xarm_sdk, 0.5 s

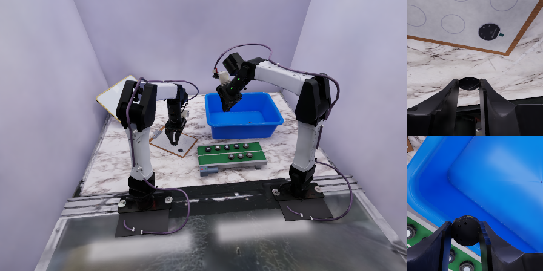R 354 -57 194, 42 35 -84, 62 -78 -1, 29. L 270 193 73, -5 1 -100, -29 -96 0, 22. Camera -386 112 710, 73 -6 -68, -8 -100 0
right.set_servo_cartesian([353.8, -57.2, 194.1, -179.2, -32.9, 37.9])
right.set_gripper_position(269)
left.set_servo_cartesian([269.8, 193.3, 73.0, 179.8, 2.8, -16.8])
left.set_gripper_position(209)

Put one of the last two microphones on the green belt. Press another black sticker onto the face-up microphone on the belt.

right.set_servo_cartesian([280.7, -22.8, 204.4, -179.3, -33.8, 41.3])
right.set_gripper_position(142)
left.set_servo_cartesian([247.2, 223.5, 102.6, 180.0, 0.6, -31.2])
left.set_gripper_position(112)
